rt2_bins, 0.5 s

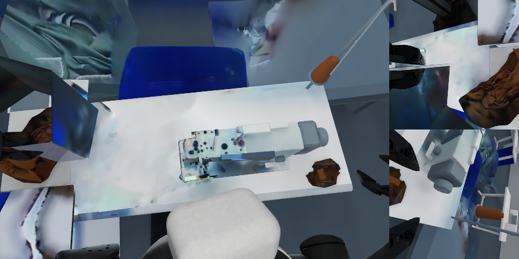R 278 -559 246, 72 38 -58, 48 -88 3, 92. L 326 502 349, 11 -44 -89, 99 8 8, 5. Camera 148 33 1091, 30 -1 -95, -3 -100 0

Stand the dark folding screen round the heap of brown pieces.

0 128 128 128 128 128 128 0 128 128 107 129 128 126 255
